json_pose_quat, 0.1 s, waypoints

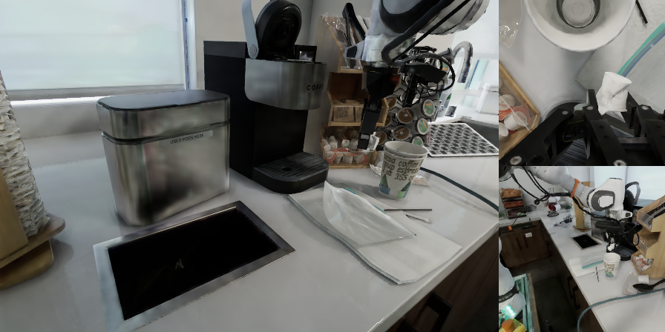R 595 -56 129, 2 1 -100, -54 84 0, 29. Camera 276 493 319, 74 -53 -41, -57 -82 4
{"arm": {"position": [0.595, -0.056, 0.129], "rotation": [0.010, -0.280, 0.960, 0.001], "gripper": 0.029}}

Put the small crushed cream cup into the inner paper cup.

{"arm": {"position": [0.582, -0.071, 0.173], "rotation": [-0.001, -0.286, 0.958, 0.000], "gripper": 0.028}}
